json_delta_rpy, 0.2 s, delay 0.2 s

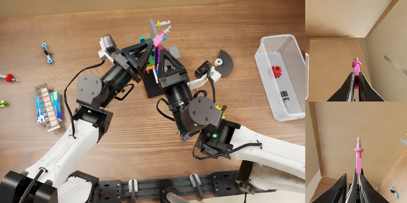R 285 -5 366, 97 23 10, 15 -18 -97, 18. L 326 32 356, 64 -73 24, -12 20 97, 7. Camera -41 47 891, 37 -2 -93, -8 -100 -1

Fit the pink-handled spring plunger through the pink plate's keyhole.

{"right": {"position": {"x": -3.5, "y": -5.8, "z": -3.9}, "rotation": {"roll": -3.0, "pitch": -0.8, "yaw": 0.4}, "grip": 0.26}, "left": {"position": {"x": 3.5, "y": 12.0, "z": 9.4}, "rotation": {"roll": 0.3, "pitch": -2.1, "yaw": -1.2}, "grip": 0.00}}
